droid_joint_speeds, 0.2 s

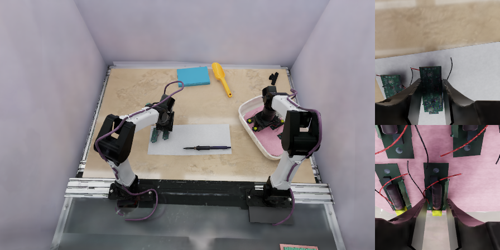R joints 0 111 74 -48 8 61, 350 -298 31, 7 -15 -99, -88 -47 1, 28. L joints -24 100 59 -28 -7 -19, 320 175 28, 35 -3 -94, -6 -100 1, 29. Camera -163 24 977, 47 4 -88, 5 -100 -2

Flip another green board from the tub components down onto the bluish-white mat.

[0.00, -0.01, -0.01, 0.01, 0.00, -0.01, 0.89, 0.00, 0.07, 0.03, -0.01, 0.01, 0.04, 0.89]
